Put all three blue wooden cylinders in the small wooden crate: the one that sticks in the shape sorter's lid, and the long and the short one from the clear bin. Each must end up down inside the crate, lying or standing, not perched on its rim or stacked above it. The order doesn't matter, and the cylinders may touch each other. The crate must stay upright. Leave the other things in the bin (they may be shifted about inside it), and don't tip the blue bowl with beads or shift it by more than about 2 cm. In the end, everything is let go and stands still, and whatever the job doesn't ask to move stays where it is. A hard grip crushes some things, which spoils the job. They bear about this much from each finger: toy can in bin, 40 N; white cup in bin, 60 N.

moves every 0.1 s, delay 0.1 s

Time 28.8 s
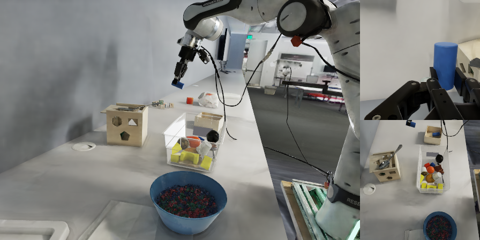C517 R499534504469595492477484404027e591468414

R541509516497503492490
R540516517497503491490
R542522519497504491490
R536519517498503492490
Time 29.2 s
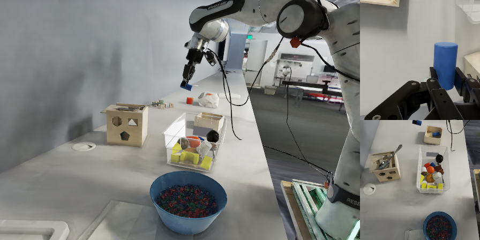C517 R509537509473596490473482405027e593469416

R535522516498503492490
R536524515497503491490
R538528516497504491490
R533523514497503492490
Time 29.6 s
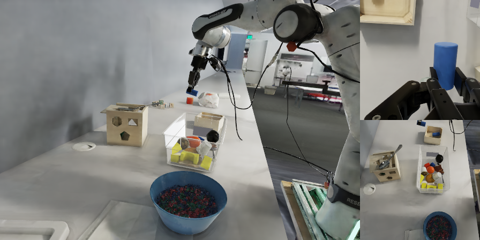C517 R517545515477597488470481406027e593471419

R534524515497503492490
R535524515497503491490
R538526517497503491490
R533521514498503492490
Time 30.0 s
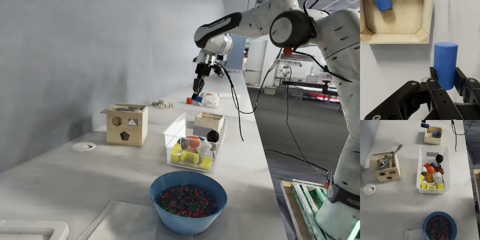C517 R525554519480597486467480408027e593474423

R531519514498503492490
R528516512498503492490
R526514511498502492490
R525512510498502493490
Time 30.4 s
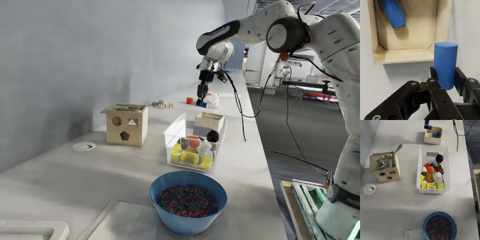C517 R532561523484597484464479409027e593477426

R523509509499502493490
R519505506499501494490
R517502505499501494490
R516501504499501494490
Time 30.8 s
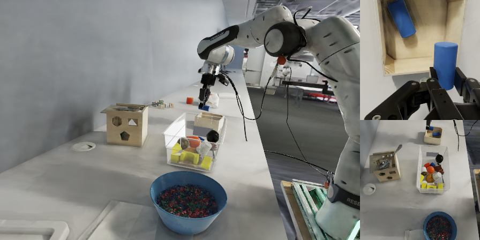C517 R535566525485597483462479410027e593480429

R517501504499501494490
R518502505499501494490
R518502505499501494490
R517501504499501494490
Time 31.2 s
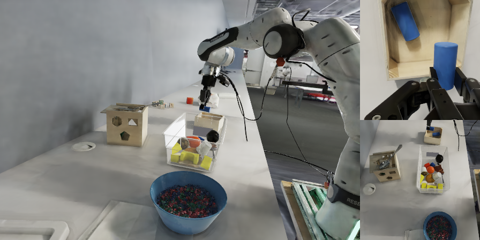C517 R537567526486597483462479410027e593481430

R515499503499501495490
R513497501500501495490
R512496501500501495490
R512495500500501495490
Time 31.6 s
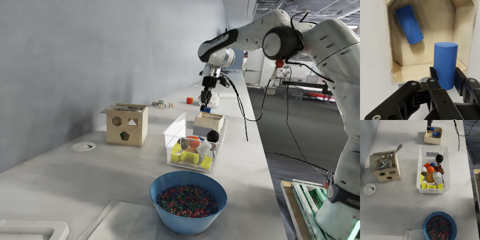C517 R538569527487597482461478410027e593482430

R511495500500501495490
R509495500500501496490
R505496499500501497490
R502498498
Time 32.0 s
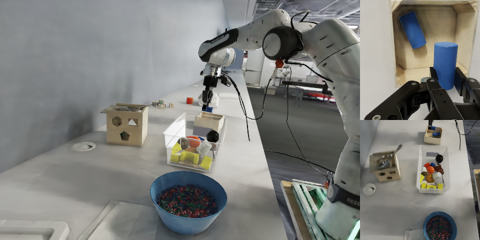C517 R541568528489598482461479410027e593482431

R500499498
R499500498
hold
hold
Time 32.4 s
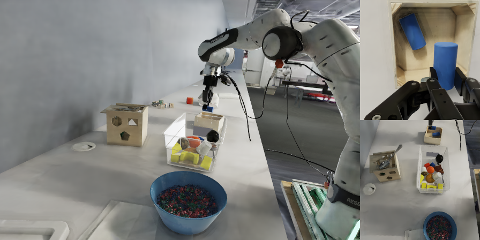C517 R541567527491598482460480410027e593482430

hold
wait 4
R500511497501500502490
R499522495502500504490
R497532494502500504490
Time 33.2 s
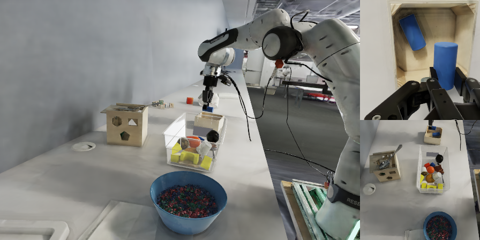C517 R541568528491598483459481411027e593482430

R495535491501499504490
R494526491500499505490
R492521492501498505490
R492518495501498505490
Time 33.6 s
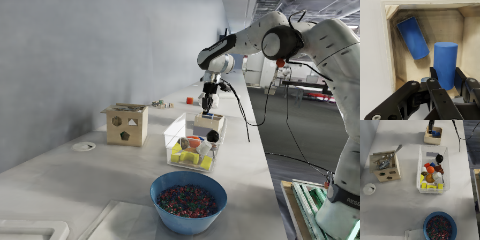C517 R542577526491598483458481411027e592482430

R492517496501498505490
R493513497501498505490
R493512498501498504490
R493512498501498504490
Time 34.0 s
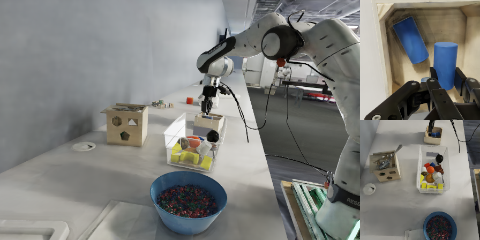C517 R541581525491598483458481411027e591482429

R492513498501498504490
R492513498501498504490
R492513499501498505490
R492513499501498505490
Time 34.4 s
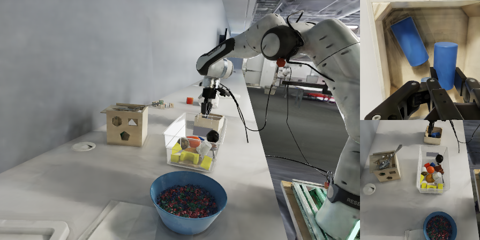C517 R541583524491598484458481411027e591482429

R493511499501498505490
R494508500501498504490
R494506500501498504490
R494504500501497504490
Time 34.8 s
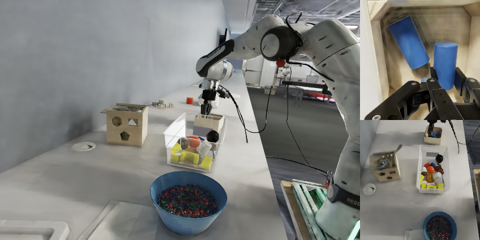C517 R541585524491598484458481411027e591483430

R494504500501497504490
R494504500501498504490
R495504500500498504490
R497503500
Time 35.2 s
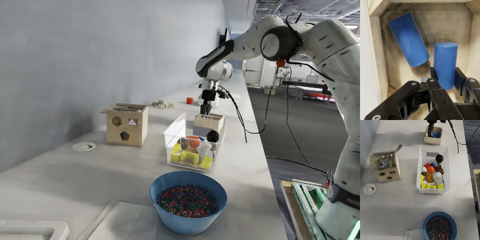C517 R540586524489598484459481411027e591483430

R499501500500499502514
R500500501500500501511
R500499501500500500511
R500499500500500500505
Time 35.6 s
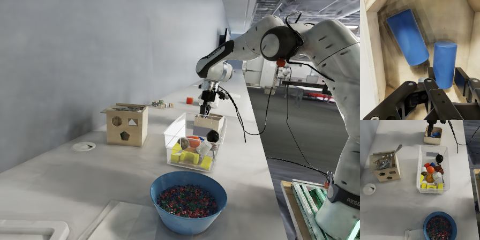C517 R539587524488598484461480410036e591483430

hold
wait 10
R503484503
R505469505
R508448507
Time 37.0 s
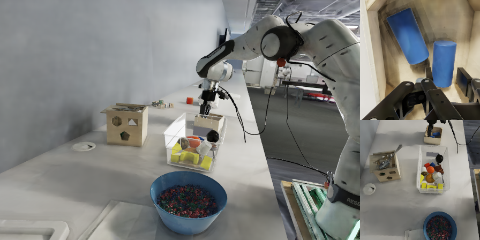C517 R539585524487598485461481410038e591482429

R511433507
R511425500499497498500
R510424493500494498500
R504438474502488497500
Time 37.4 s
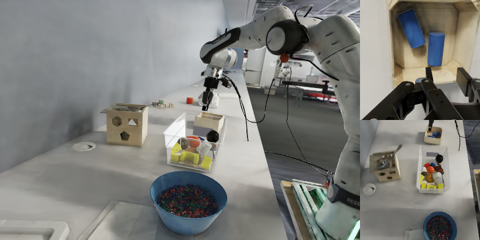C517 R540566527486598485463481409038e595477427

R499452456503483497500
R495472445503480496500
R495487438502479496500
R498497444502482497500
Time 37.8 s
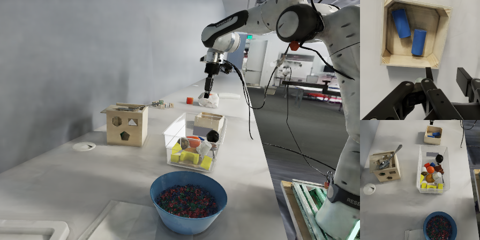C517 R539550518489599487478485404038e598469420

R501503447503483498500
R503505448503483498500
R503505446504483499500
R503504458503488499500
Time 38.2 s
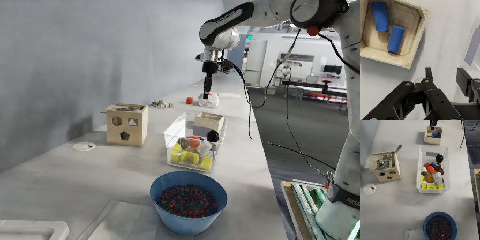C517 R536549504494599488495488401038e600462410

R503503457503488499500
R503503455503487499500
R502503451504485499500
R502503461503488499500
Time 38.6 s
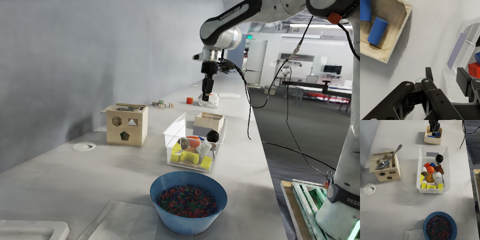C517 R534549492496599490509491401038e604457403

R502505459503487500500
R502508458503486500500
R502510455504485499500
R501516453504484499500
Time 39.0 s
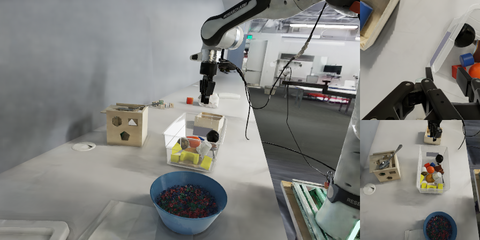C517 R532550480497600493522493403038e609453396

R501521453504484499500
R502524455504484500500
R504519468503489500500
R505519474502491500500
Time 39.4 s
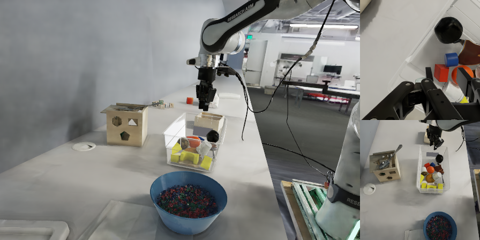C517 R530555467499600496537497407038e612451391

R505518479502492500500
R505518482502492500500
R504517483502493500500
R504515486502494500500
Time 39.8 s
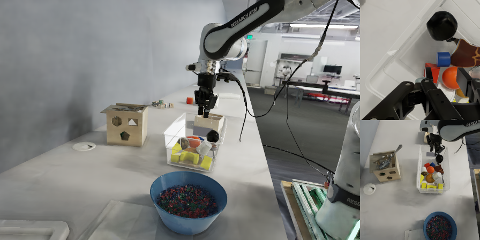C517 R530560461499600498545498411038e614450388

R504510490501496500500
R504508492501497500500
R504507493501497500500
R504508492501497500500
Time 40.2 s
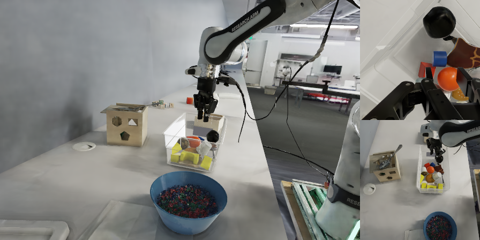C517 R529563458500600499549499413038e614450388

R504509491501497499500
R503509491501497499500
R503507494
R503505496
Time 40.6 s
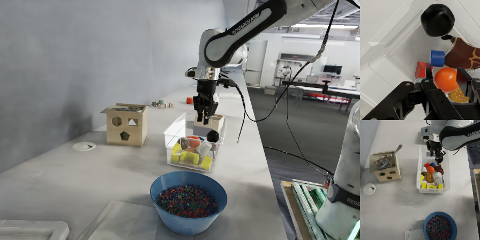C517 R529565456500600499551499414038e614450387

R504503498
R504502499
R504502499
R504502499
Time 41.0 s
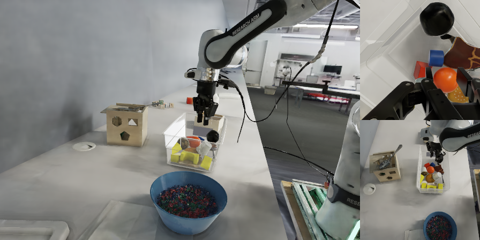C517 R529566455500600500552499414038e614450387

R503501499
R502500500
hold
hold
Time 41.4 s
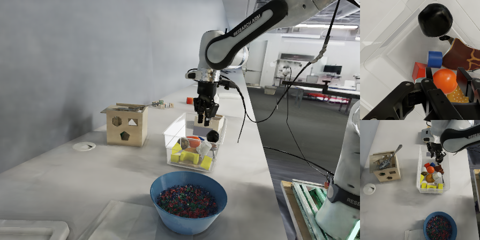C517 R530567455500600500552500415038e614450387

hold
hold
hold
R499510501500503500500
R499520503500506500500
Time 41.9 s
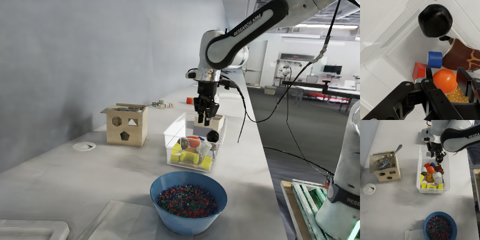C517 R530566455500600500552500415038e614450387

R499529503500506500500
R497534502500505500500
R496529502499504500500
R495526501499504499500
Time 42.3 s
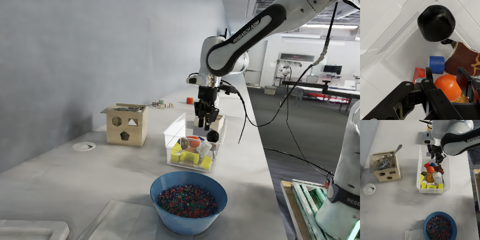C517 R531572455500600501550501414038e613450388

R495522501499504500500
R495520501499504500500
R495518501499503500500
R495517500499503500500
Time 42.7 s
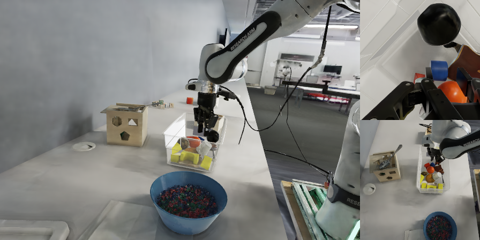C517 R531578456500600501550501414038e610451390

R495516500499503500500
R495514500499503500500
R495513500499504500500
R495513500499504500500
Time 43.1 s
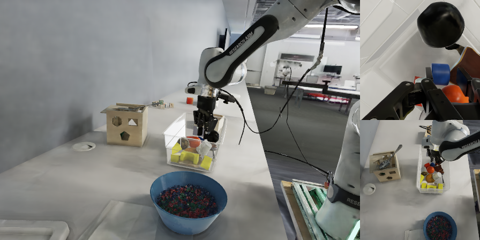C517 R531581456500600501550501414038e608452391

R495511500499504500500
R495509500499504500500
R495507500499503500500
R495506500499503501500
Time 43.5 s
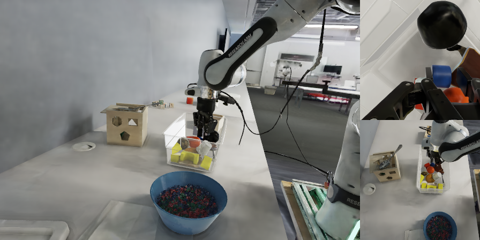C517 R531583456501600501550501414038e607452392

R495506500499503501500
R496506500498503500500
R496505499498503500500
R496504500499503500500
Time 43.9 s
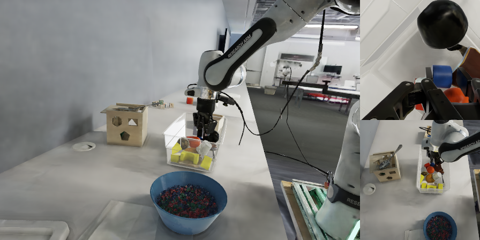C517 R531584456500600501550501413038e607453392

R496501501
R496499502
R496498501
R497499501
